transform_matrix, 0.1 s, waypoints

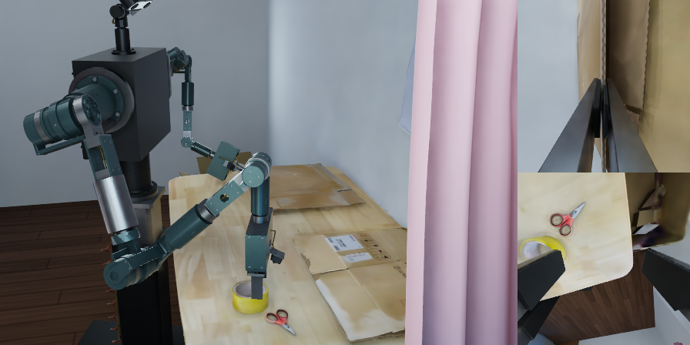R 428 -424 173, -1 -1 -100, 0 -100 1, 80. L 264 616 54, 90 0 -44, -44 -18 -88, 2. Camera 534 -1433 807, -10 93 -34, 99 11 0
right matrix: 1.000 -0.004 -0.007 0.428 -0.004 -1.000 -0.015 -0.424 -0.007 0.015 -1.000 0.173; gripper: 0.080
left matrix: 0.082 -0.435 0.897 0.264 -0.984 -0.178 0.003 0.616 0.158 -0.883 -0.443 0.054; gripper: 0.002

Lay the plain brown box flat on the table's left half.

right matrix: 1.000 -0.004 -0.007 0.430 -0.004 -1.000 -0.015 -0.424 -0.007 0.015 -1.000 0.175
left matrix: 0.086 -0.445 0.892 0.258 -0.983 -0.186 0.002 0.616 0.165 -0.876 -0.453 0.050; gripper: 0.000
